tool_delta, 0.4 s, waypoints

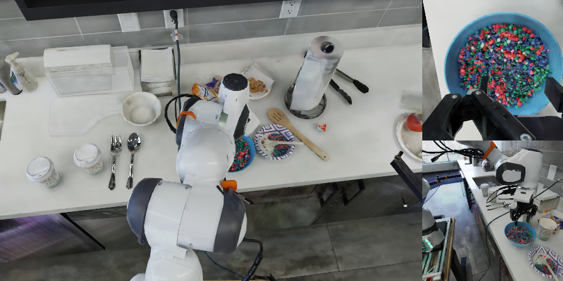R 76 1146 591, 0 100 -1, -6 1 100, 68. Camera 1268, 1 89 46, 100 -1 0

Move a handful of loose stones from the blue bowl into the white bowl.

R515499575500500500501
